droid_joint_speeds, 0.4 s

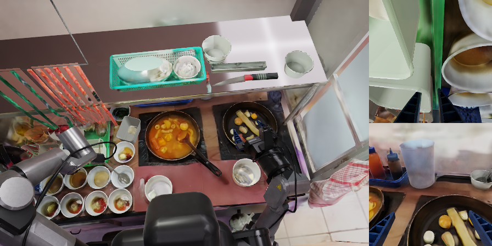R joints -8 -13 -42 -134 123 -78 65, 434 -312 148, 91 27 -31, 27 -96 -5, 101. L joints 45 148 35 -110 -88 -61 -53, 385 411 78, 14 45 -88, -99 4 -13, 21. Camera 49 -47 1089, 41 -2 -91, -9 -100 -2

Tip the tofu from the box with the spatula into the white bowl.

[0.00, 0.00, 0.00, 0.00, 0.00, 0.00, 0.00, 0.00, -0.15, -0.03, 0.03, -0.04, 0.10, -0.13, 0.05, 0.79]
